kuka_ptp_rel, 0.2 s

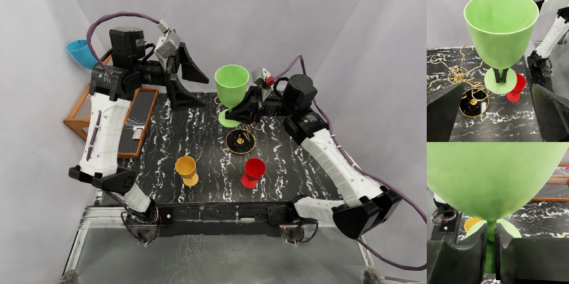R joints 24 72 73 -1 -63 2, 239 -31 412, 6 100 0, 100 -6 0, 9. L joints -19 96 132 -58 74 20, 249 45 501, -7 -99 -11, -100 7 2, 88. Camera -126 8 851, 51 2 -86, 0 -100 -3

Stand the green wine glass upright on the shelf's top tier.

R: PTP_REL {A1 -0.02, A2 0.12, A3 0.28, A4 0.17, A5 -0.24, A6 0.04}
R: GRIP(0.0)
L: PTP_REL {A1 -1.23, A2 -0.76, A3 -1.57, A4 2.74, A5 -1.27, A6 -2.01}
L: GRIP(88.2)
